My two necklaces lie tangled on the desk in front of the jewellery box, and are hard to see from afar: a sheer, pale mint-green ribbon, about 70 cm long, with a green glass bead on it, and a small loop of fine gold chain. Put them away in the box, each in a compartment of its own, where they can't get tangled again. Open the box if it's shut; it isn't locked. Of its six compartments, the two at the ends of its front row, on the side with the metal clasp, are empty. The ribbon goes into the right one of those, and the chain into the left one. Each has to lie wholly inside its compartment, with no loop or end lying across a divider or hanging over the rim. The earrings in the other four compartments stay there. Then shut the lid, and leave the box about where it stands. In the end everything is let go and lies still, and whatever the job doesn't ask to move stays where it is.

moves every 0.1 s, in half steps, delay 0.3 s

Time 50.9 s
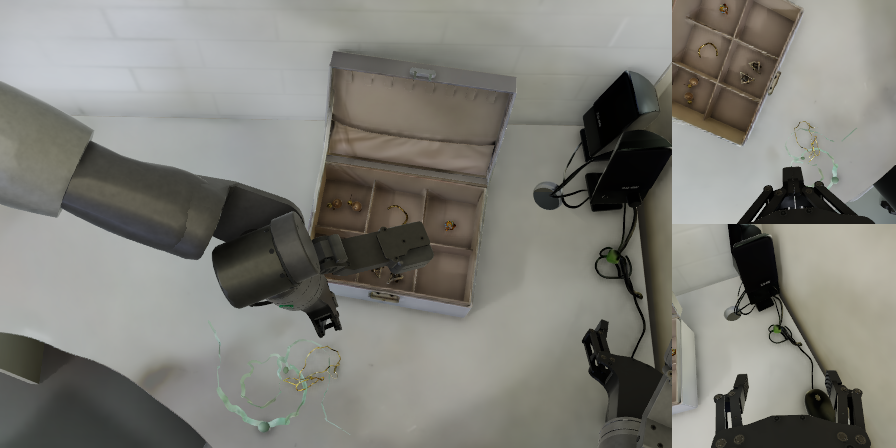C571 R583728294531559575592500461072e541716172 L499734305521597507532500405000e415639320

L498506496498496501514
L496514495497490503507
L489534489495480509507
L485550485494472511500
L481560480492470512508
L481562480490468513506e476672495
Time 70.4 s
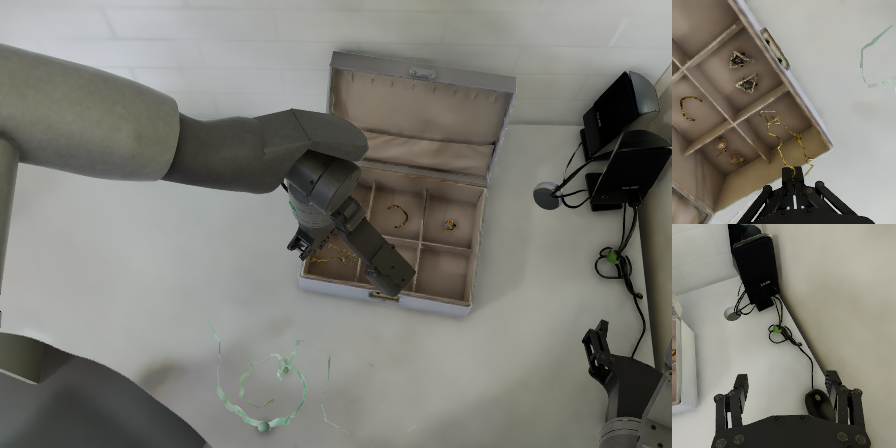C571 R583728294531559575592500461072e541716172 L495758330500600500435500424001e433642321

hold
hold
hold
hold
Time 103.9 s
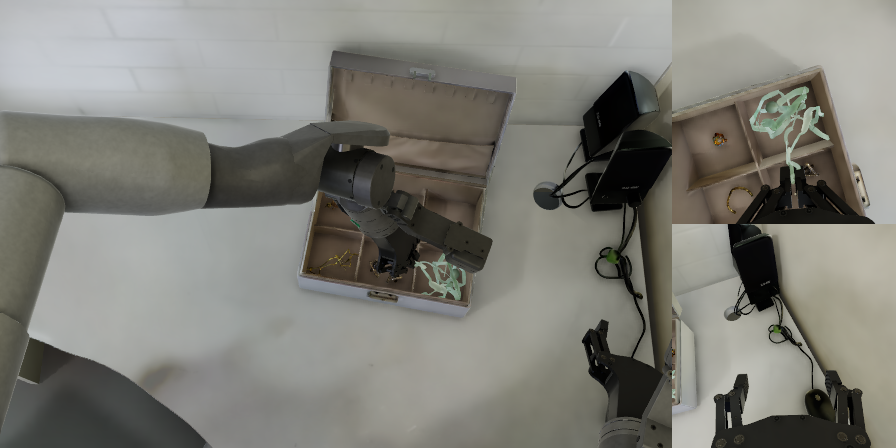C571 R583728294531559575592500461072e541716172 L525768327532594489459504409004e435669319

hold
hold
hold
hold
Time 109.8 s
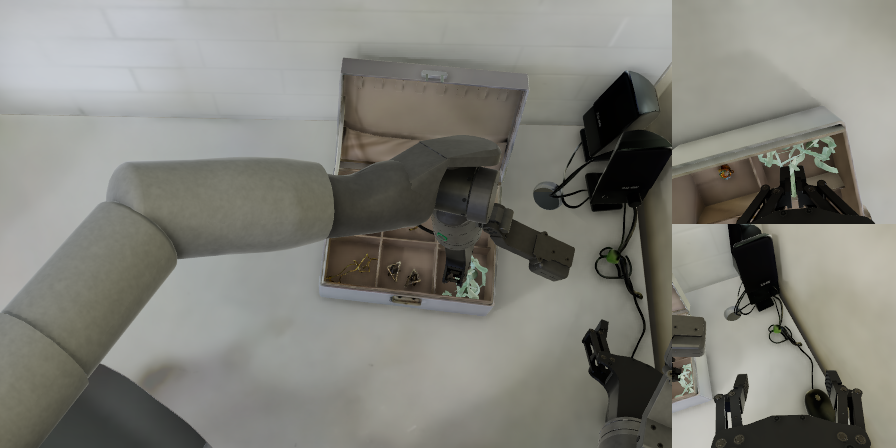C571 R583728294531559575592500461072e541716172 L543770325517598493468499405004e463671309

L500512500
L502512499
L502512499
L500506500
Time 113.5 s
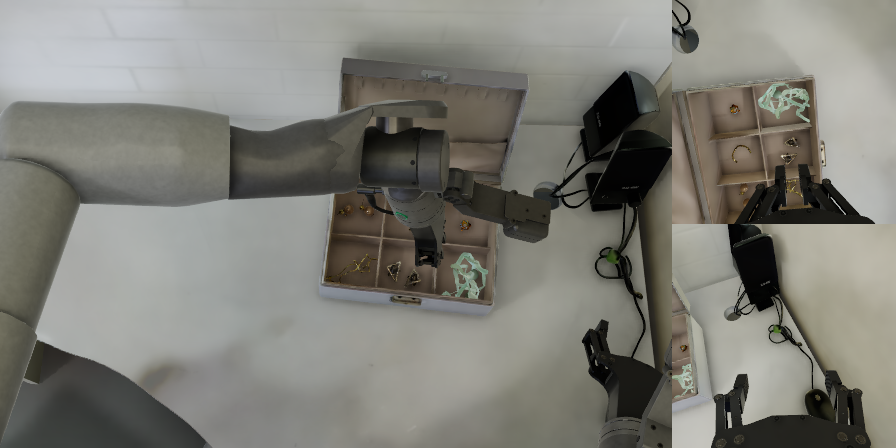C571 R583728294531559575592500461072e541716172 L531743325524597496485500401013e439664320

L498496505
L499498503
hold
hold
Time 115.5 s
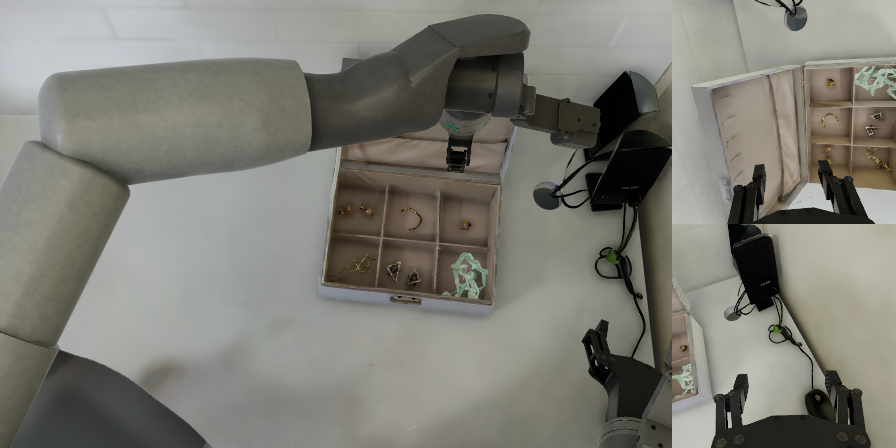C571 R583728294531559575592500461072e541716172 L537724355510597524488525404051e459641313

L508512555
L507526547
L504546531500498500495
L501554517503498497495
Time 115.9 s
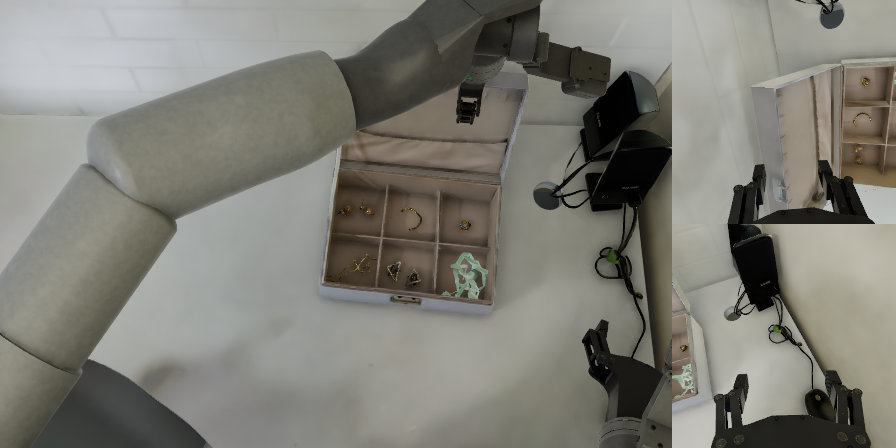C571 R583728294531559575592500461072e541716172 L539722369509596526488527405051e469644307

L500536504
L500512500
hold
hold
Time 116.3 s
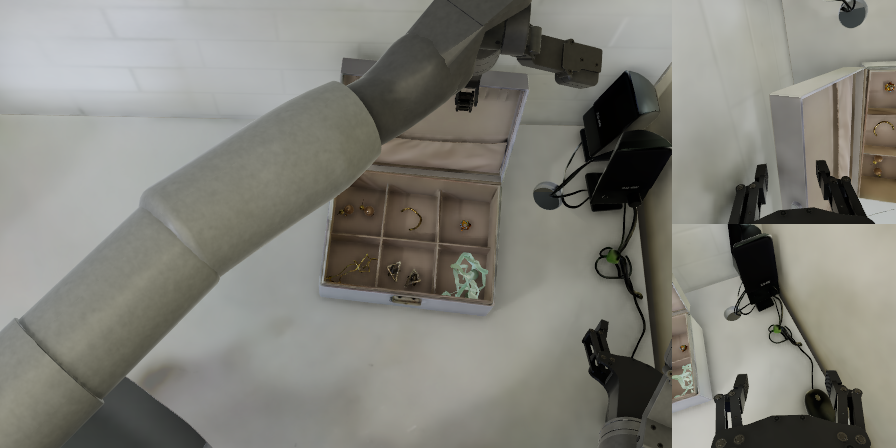C571 R583728294531559575592500461072e541716172 L540730375510596528489529405046e476655302

hold
L502502490503500501500
L500502480505500502500
L498496453509502501500
L498490434513502499500
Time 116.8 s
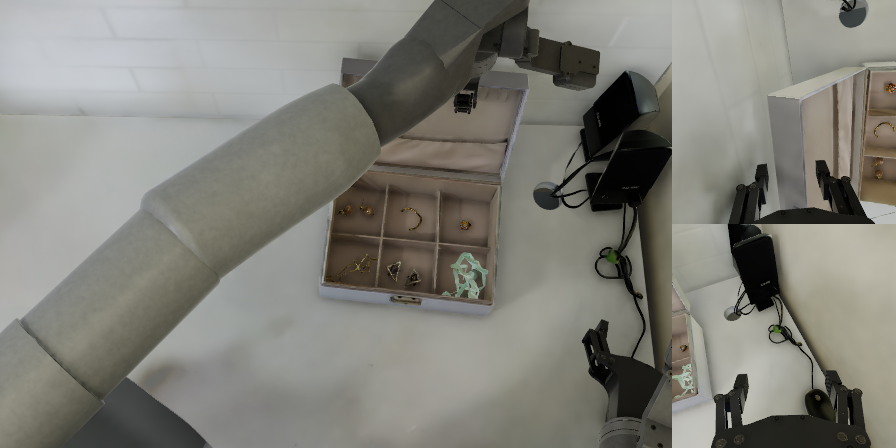C571 R583728294531559575592500461072e541716172 L540730375510596528489529405046e476656302

L497488415511504500500
L496494408508504499500
L498498423506504498500
L496504428508502499500
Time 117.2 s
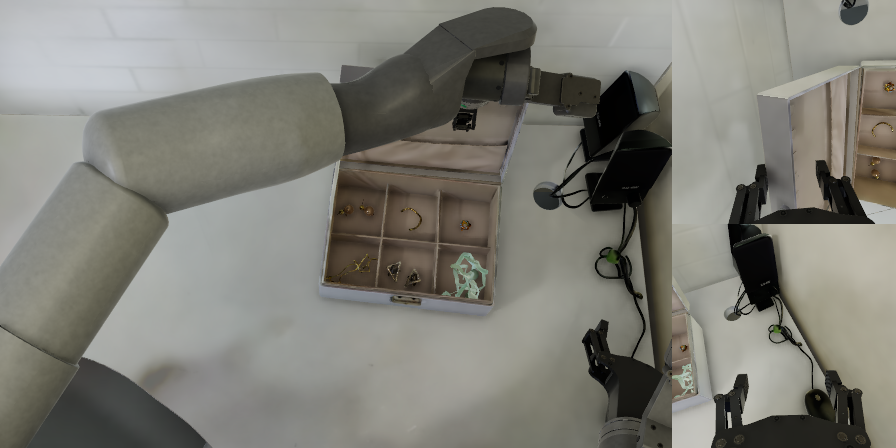C571 R583728294531559575592500461072e541716172 L539729367509592538490539409046e465647311

L491506428513500499500e499464498
L488504440516502502500e503472497
L490512439516502502500
L492520434516502502500
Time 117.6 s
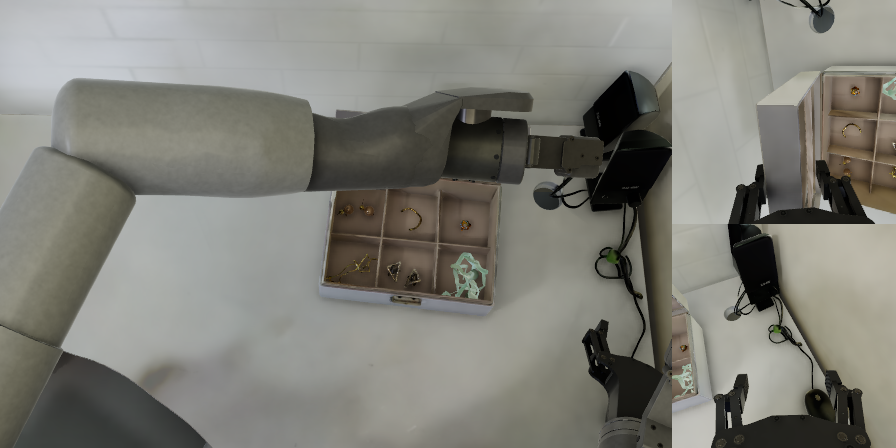C571 R583728294531559575592500461072e541716172 L538729352511589544491545411046e458646315

L493526436510502502500e518500490
L495534441512502502500e534488482
L493534451518500501500
L491536454514500503500
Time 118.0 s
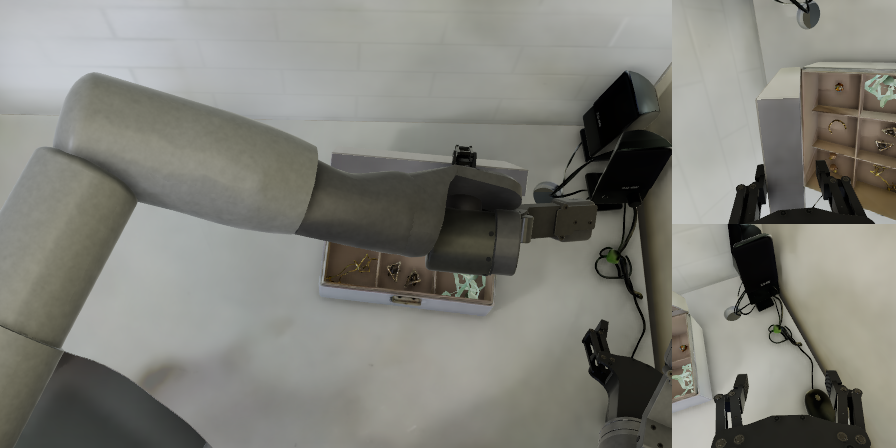C571 R583728294531559575592500461072e541716172 L536731340510584553491554416046e459646314

L491544454514502503500
L492552456516500502500
L492548460512500504500e540522472
L495548467512500502500e538528471
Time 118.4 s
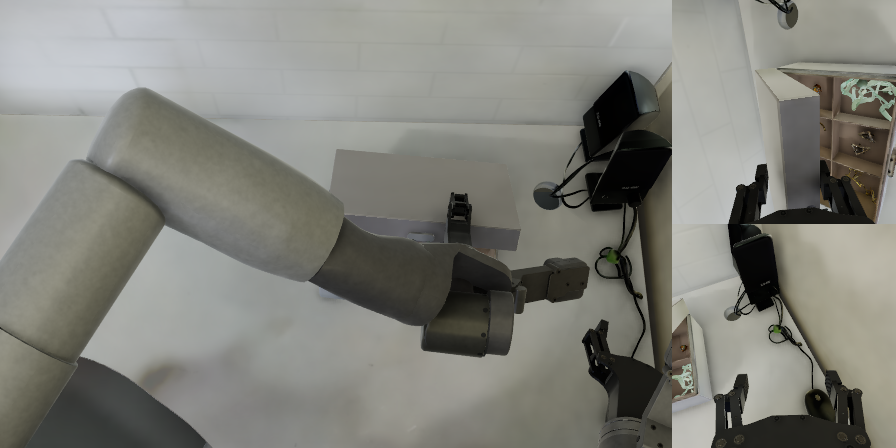C571 R583728294531559575592500461072e541716172 L535738330510578562492563423046e466647310

L496548474517500499500
L492552471513500501500
L493546473508500503500
L495530478
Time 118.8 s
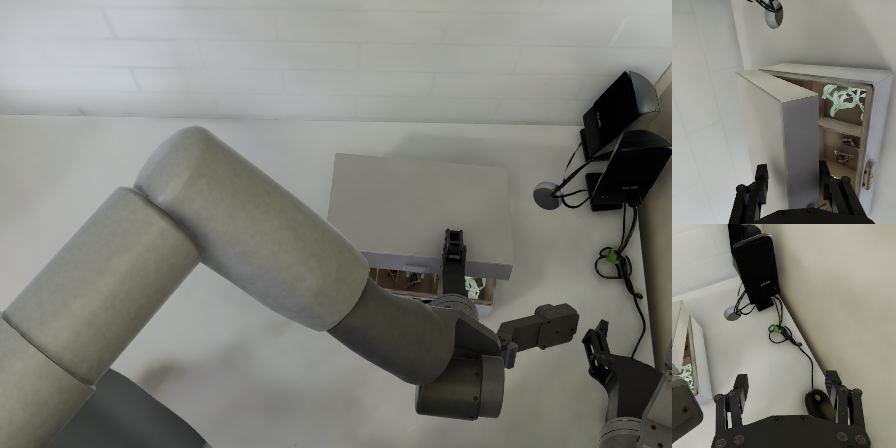C571 R583728294531559575592500461072e541716172 L535747323509571570492571430046e473652305

L496524476500500500500
L497510473
L496502469497500499500
L496482460490500502500
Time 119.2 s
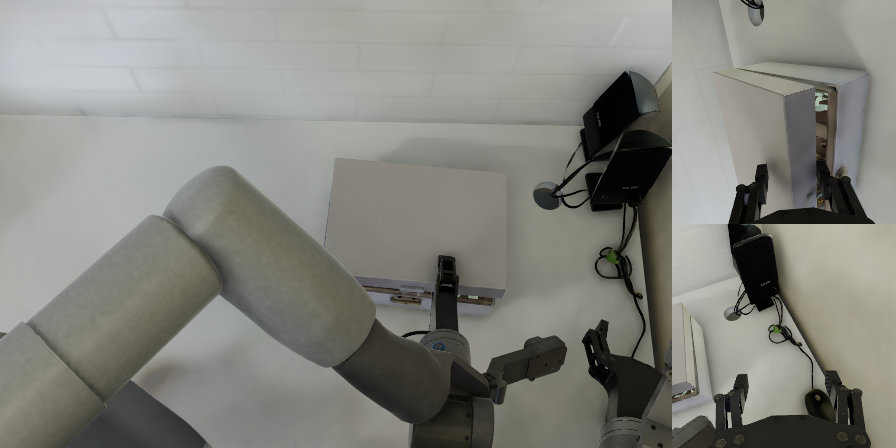C571 R583728294531559575592500461072e541716172 L533755318509567574492574433046e476661301

L496464454484500504500
L502460464486500502500
L503464477487502501500
L501482491492500501500
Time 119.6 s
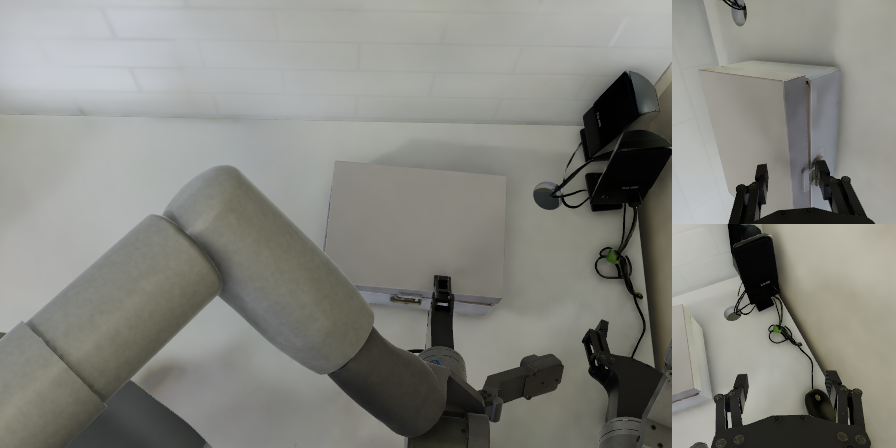C571 R583728294531559575592500461072e541716172 L532754311508572569491570429046e476660302

L502492499
hold
hold
hold
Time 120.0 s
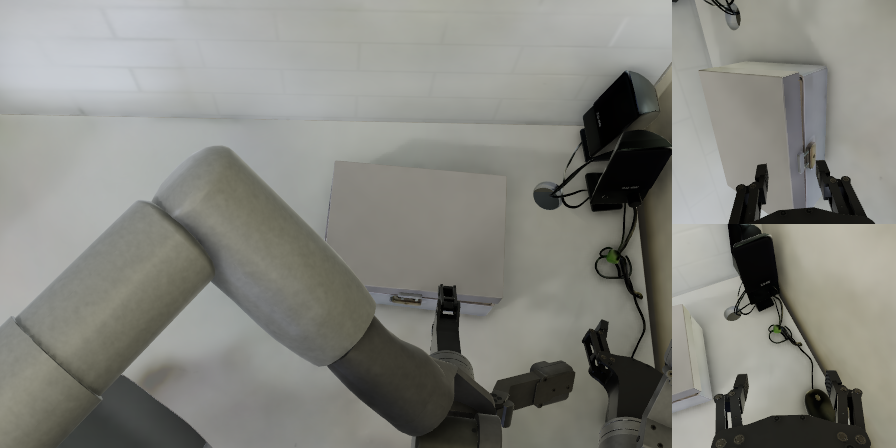C571 R583728294531559575592500461072e541716172 L532749307508577564491564424046e475654303

L505496517498504496500
L509494533497506493500
L510488554494506490500
L514486564491510489500
L513486568491508489500
L519490561491508489500
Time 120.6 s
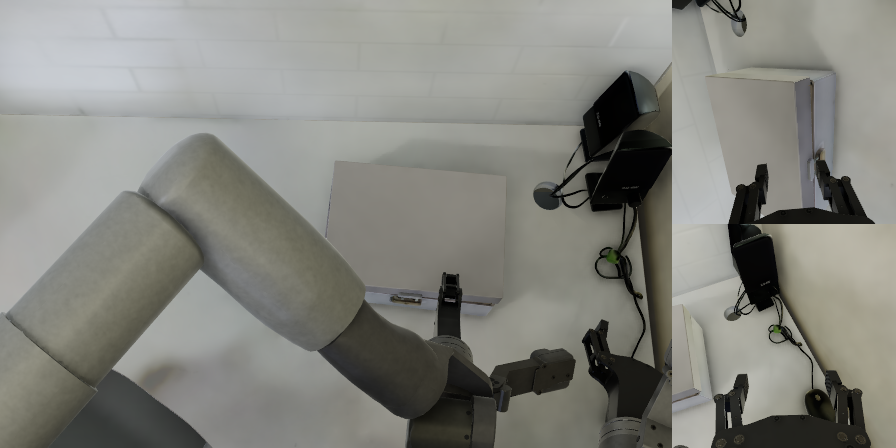C571 R583728294531559575592500461072e541716172 L534748312513578562490563423046e472653306

L530490561491508489500
L527492558494506490500
L539496551494504492500
L553504543492504492500
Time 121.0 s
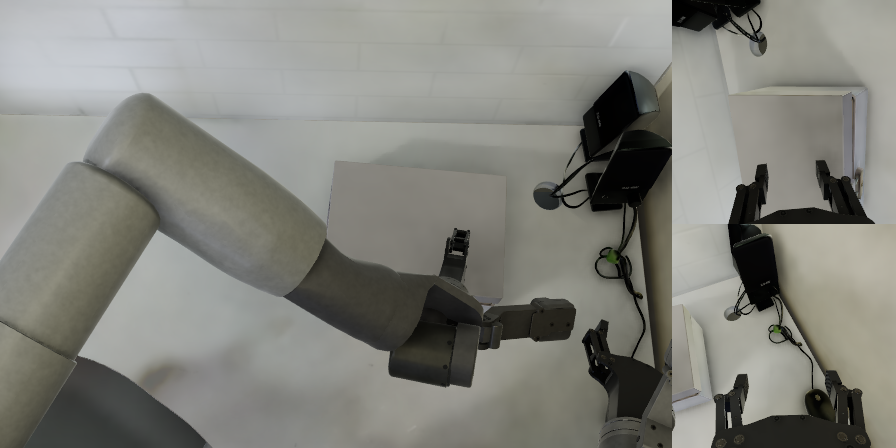C571 R583728294531559575592500461072e541716172 L539746324524580555490558419046e463651312

L558504541492502492500
L557508537493502494500e522522486
L560512535496504495500e525532483
L555516527494502496500
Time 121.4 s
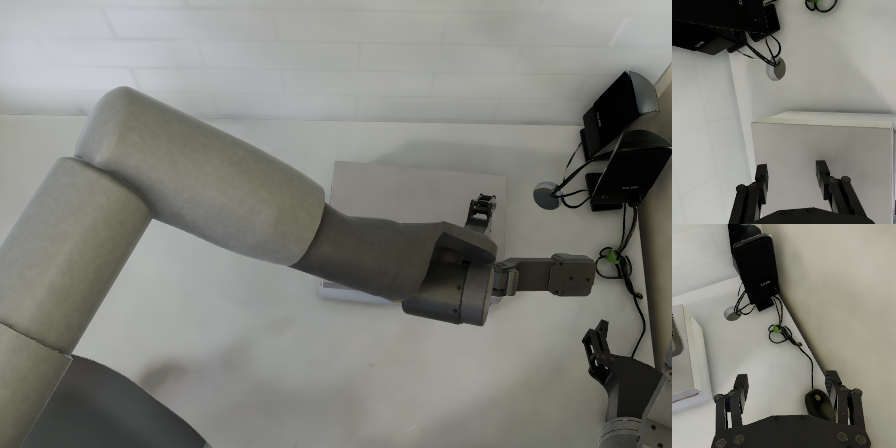C571 R583728294531559575592500461072e541716172 L548745334531581549490554416046e462650313

L551530518494500496500
L547544515
L524554505
L504554500e504554488
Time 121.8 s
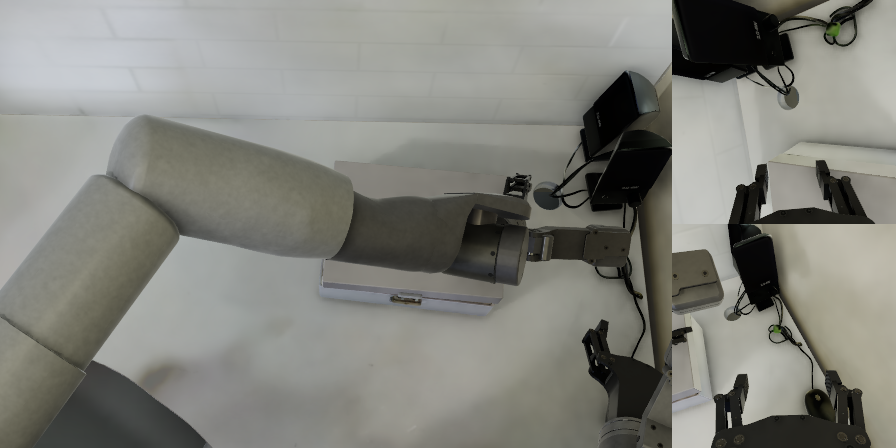C571 R583728294531559575592500461072e541716172 L560748340535582545490551414046e467655309

L485538500e482542508
L473526492
L473508498
L474506496
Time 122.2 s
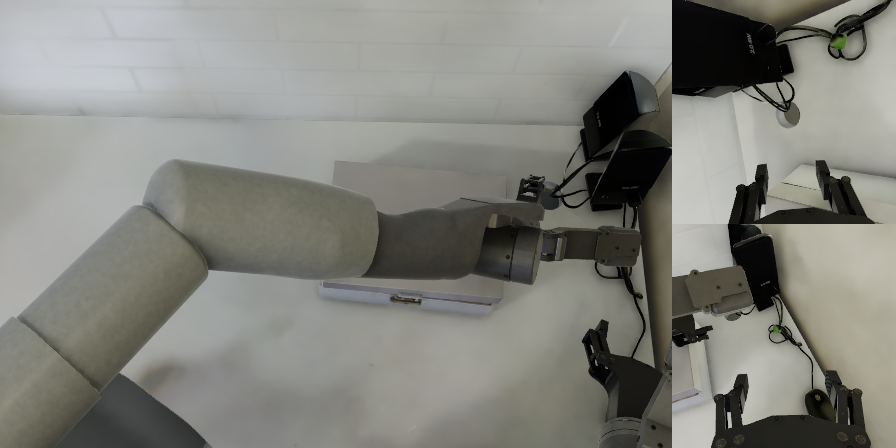C571 R583728294531559575592500461072e541716172 L564756342536582545490551415046e472663305

L477502497
L473504498e469510519
L484500498e477512512
L496500495
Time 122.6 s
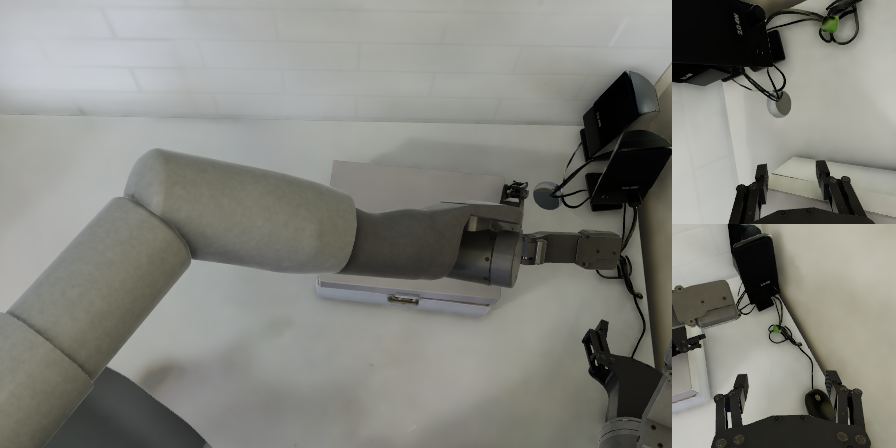C571 R583728294531559575592500461072e541716172 L560758341536582544490551414046e467665308

L502480490
L508460488
L498436484497502499500
L482428477
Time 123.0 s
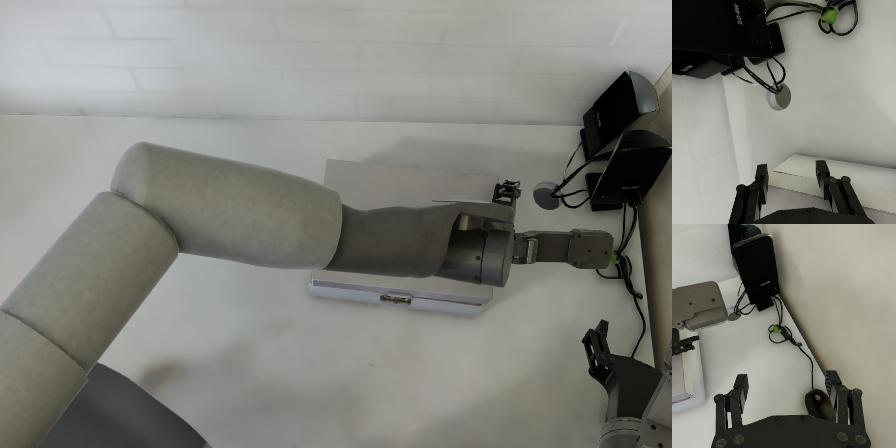C571 R583728294531559575592500461072e541716172 L557757341535582544490550414046e464665310

L465426469494500502500
L458430457491498504500
L468444466494500502500
L478462474496500502500
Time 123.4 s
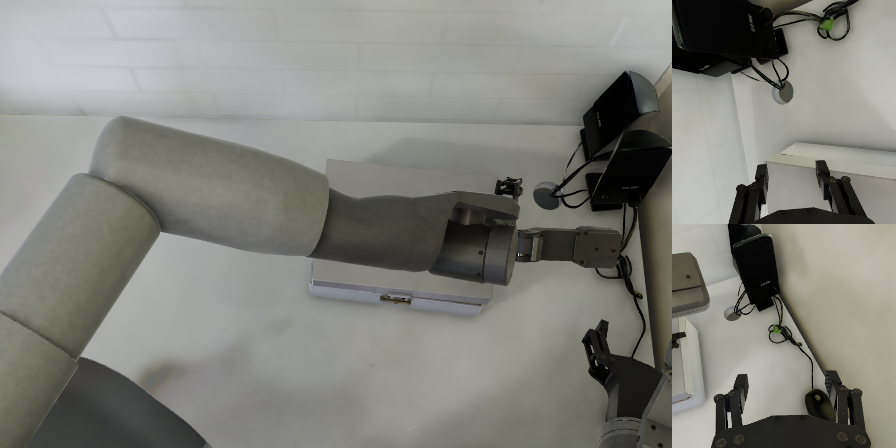C571 R583728294531559575592500461072e541716172 L555745337535584542490548413046e460659313

L488482488
L499492498e501478502
Le504480500
hold
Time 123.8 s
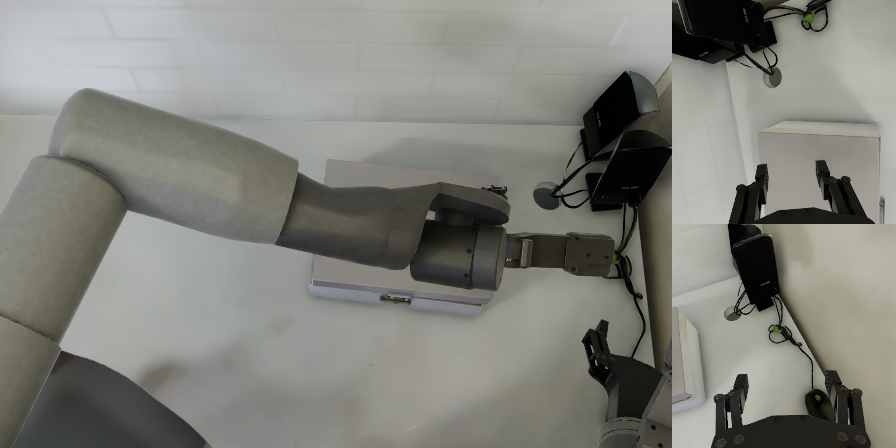C571 R583728294531559575592500461072e541716172 L548736331532586539490544411046e454655316

hold
hold
hold
hold
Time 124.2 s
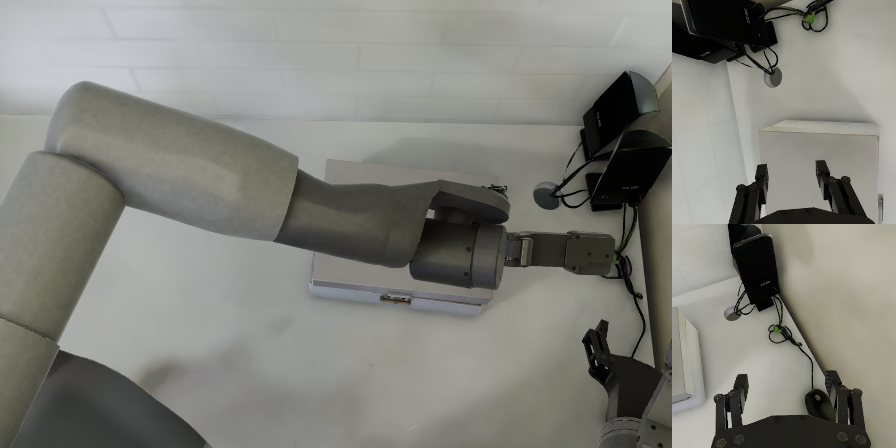C571 R583728294531559575592500461072e541716172 L548735331532586539490544411046e454653316

hold
hold
hold
hold
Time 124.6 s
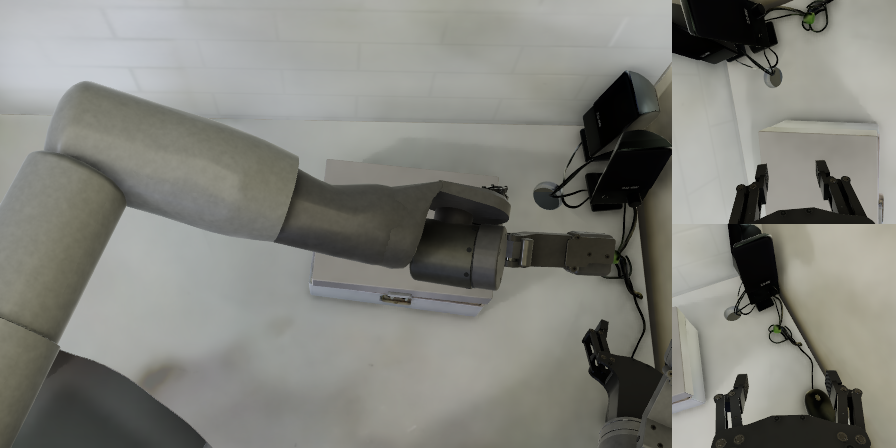C571 R583728294531559575592500461072e541716172 L548735331532586539490544411046e454653316

hold
hold
hold
hold
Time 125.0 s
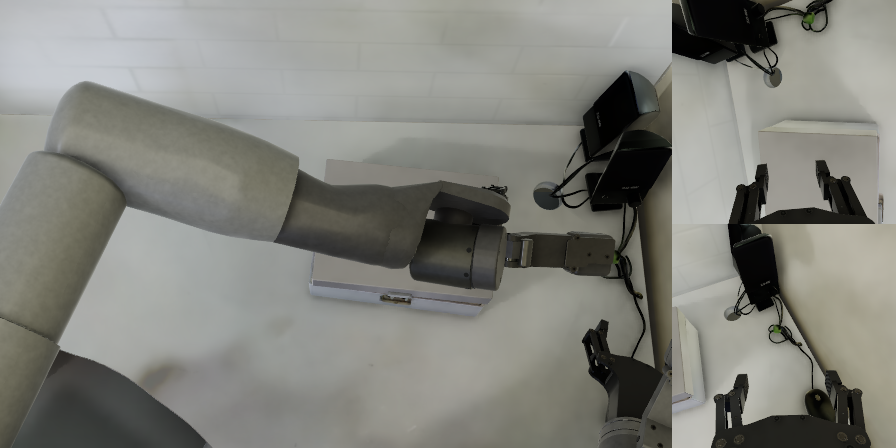C571 R583728294531559575592500461072e541716172 L548735331532586539490544411046e454653316

hold
hold
hold
hold
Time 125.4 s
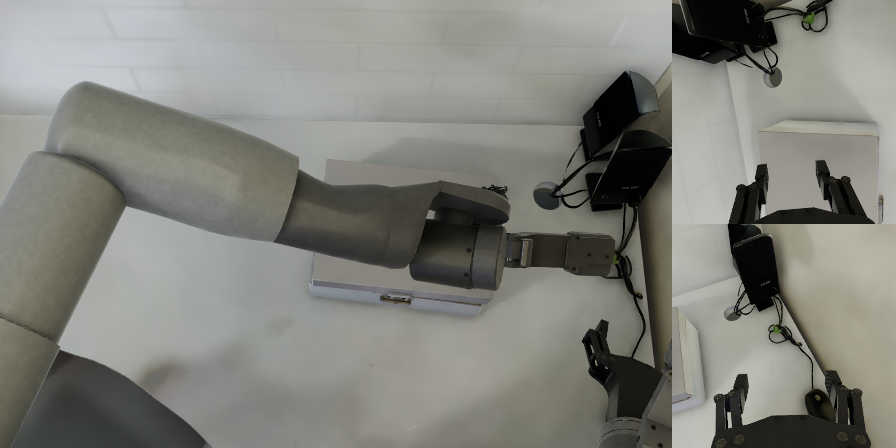C571 R583728294531559575592500461072e541716172 L548735331532586539490544411046e454653316

done
